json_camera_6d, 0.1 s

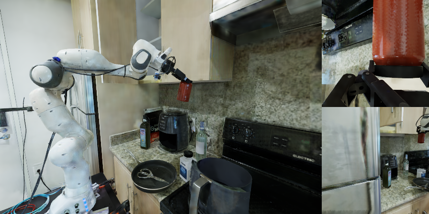R 152 -144 750, 81 58 12, -2 -18 98, 67. Camera 549, -1 -99 -15
{"arm": {"position": [0.152, -0.144, 0.750], "rotation": [-0.590, 0.797, 0.133, -0.016, -0.176, 0.984], "gripper": 0.067}}

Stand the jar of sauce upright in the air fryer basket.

{"arm": {"position": [0.186, -0.080, 0.695], "rotation": [-0.591, 0.780, 0.206, 0.132, -0.159, 0.978], "gripper": 0.028}}
